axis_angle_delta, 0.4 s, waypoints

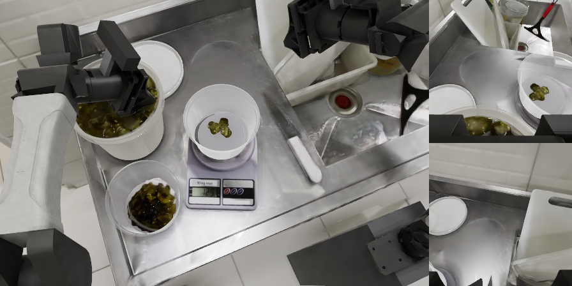R 440 -222 220, 78 21 -59, 25 -97 0, 46. L 465 96 158, 16 -80 -58, -98 -21 2, 27. Camera 84 99 764, 35 -14 -92, -38 -93 0

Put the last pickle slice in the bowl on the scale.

right position: 0.0 0.0 0.0; rotation: -0.09 -0.92 0.38 0.1; gripper: 4.5
left position: 0.2 -0.1 -0.1; rotation: 0.46 -0.87 -0.15 0.7; gripper: 2.1
